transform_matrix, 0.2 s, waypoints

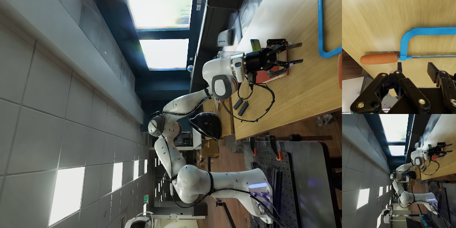R 497 -285 97, -7 -52 -85, 99 -15 1, 52. Camera 193 -828 516, 18 98 4, 0 4 -100
matrix: 0.135 0.989 -0.067 0.497 0.843 -0.150 -0.517 -0.285 -0.521 0.013 -0.853 0.097; gripper: 0.052

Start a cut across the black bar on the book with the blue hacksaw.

matrix: 0.120 0.989 -0.088 0.485 0.819 -0.149 -0.555 -0.311 -0.561 -0.006 -0.827 0.071
